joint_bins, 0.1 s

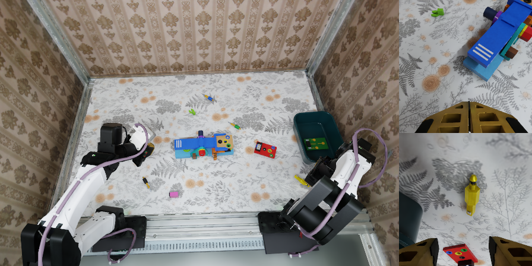R joints -50 69 44 -62 -14 86, 152 -411 89, 20 13 -97, -72 69 -5, 45. L joints -13 58 37 -26 27 28, 261 179 150, 50 -56 -67, -75 -67 0, 0. Camera -138 -9 939, 49 1 -87, -3 -100 -2

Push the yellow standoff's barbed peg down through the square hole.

126 129 127 129 129 127 121 128 128 128 128 128 128 0
